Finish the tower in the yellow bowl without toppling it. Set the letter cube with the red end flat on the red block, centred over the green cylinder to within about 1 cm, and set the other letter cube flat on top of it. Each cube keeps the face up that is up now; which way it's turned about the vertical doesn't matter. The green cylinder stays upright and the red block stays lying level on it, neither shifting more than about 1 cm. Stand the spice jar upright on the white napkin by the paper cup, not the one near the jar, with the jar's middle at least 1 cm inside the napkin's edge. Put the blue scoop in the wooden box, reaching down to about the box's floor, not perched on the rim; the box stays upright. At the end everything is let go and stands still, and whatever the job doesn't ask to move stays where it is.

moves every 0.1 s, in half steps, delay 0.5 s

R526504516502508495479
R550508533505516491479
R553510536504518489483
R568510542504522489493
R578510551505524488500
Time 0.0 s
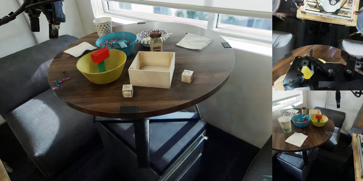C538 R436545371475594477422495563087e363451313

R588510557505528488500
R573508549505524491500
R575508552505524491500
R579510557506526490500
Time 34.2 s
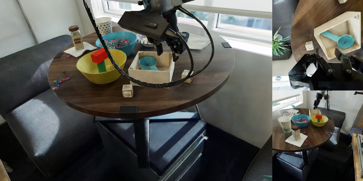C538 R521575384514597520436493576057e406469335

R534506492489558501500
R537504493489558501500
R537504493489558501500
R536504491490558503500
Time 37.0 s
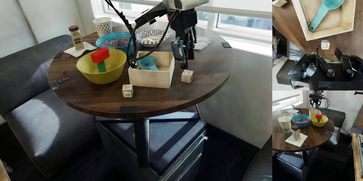C538 R535579377514599492551499586057e414483349

hold
hold
hold
hold
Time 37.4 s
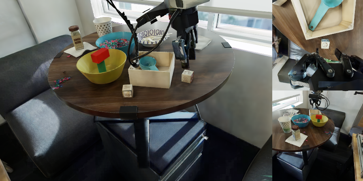C538 R535579377514599491551501586057e414484350

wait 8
R496518500
R496534502502502499500
R499542503
R504544505
R508542507
R510538511
R511534513
R512532514505502496500
R512524514505502496500
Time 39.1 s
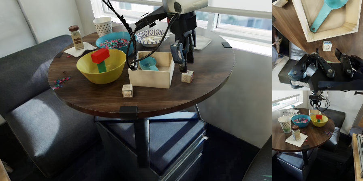C538 R533584376513599490551502586057e414485350

R512524514505502497500
R512526514505502497500
R512524516505502497500
R514520515507502496500
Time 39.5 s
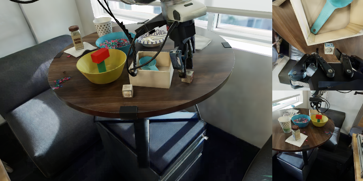C538 R533587376513599489551503586057e415486351

R514516515506502495500
R514514515507502496500
R512512516507502496500
R512512516507502496500
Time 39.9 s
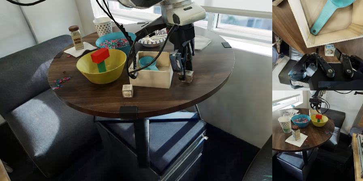C538 R533589376513598488551504586057e415487351

R511512513505502497500
R508508507
R506504504
R505500502
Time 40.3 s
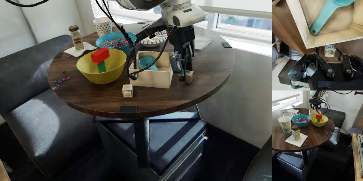C538 R534590376514598489552503586057e415487352

R505496502
R504496503
R504496503
hold
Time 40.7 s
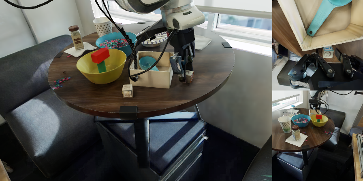C538 R534592377514598490552501585057e416488352

hold
hold
hold
hold
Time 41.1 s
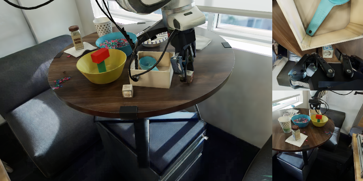C538 R535591378515598491553500585057e416488352

hold
hold
hold
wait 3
R499500498500498500460
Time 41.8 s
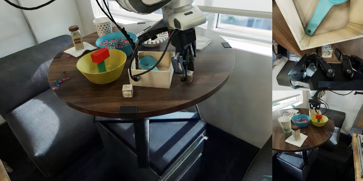C538 R535591378515598491552500585057e416488352

R499500498500498500460
R499500498500498500460
R497500499500498500460
R498500501500498500466
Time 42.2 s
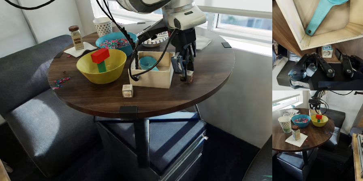C538 R535591378514599491552500585057e416488352

R498500501500498500470
R498500501500498500470
R498500501500498500470
hold
